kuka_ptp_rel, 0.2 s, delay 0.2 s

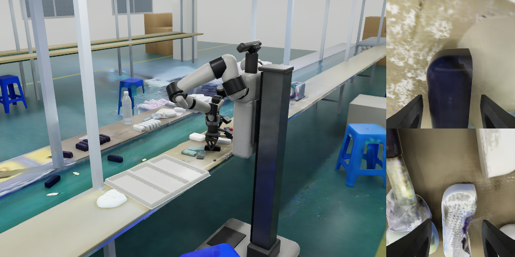R joints -25 73 -46 -128 -53 -42 -65, 306 -193 45, 0 -1 -100, 6 100 -1, 43. L joints -62 24 -106 -119 -33 32 -61, 216 -35 20, 0 1 -100, -39 92 0, 50. Camera -785 1532 807, 55 -76 -34, -81 -59 0

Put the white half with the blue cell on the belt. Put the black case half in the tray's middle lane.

R: PTP_REL {A1 0.32, A2 -0.21, A3 0.02, A4 0.22, A5 -0.45, A6 -0.01, A7 0.20}
R: GRIP(42.7)
L: GRIP(49.7)
